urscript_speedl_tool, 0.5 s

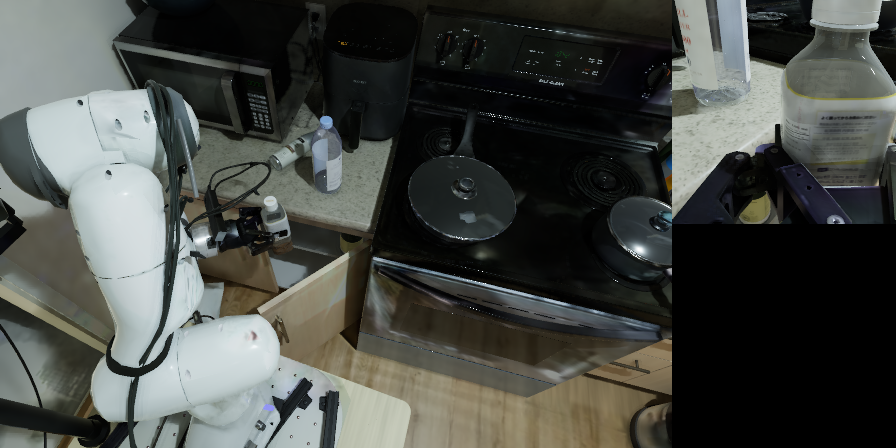R -145 840 557, 91 17 37, 37 -1 -93, 56. Camera 892, 0 83 55, 100 0 0

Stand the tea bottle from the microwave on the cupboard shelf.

speedl(in_tool([-0.129, 0.030, 0.068, -0.03, -0.03, 0.02]), a=5)
rq_move(207)
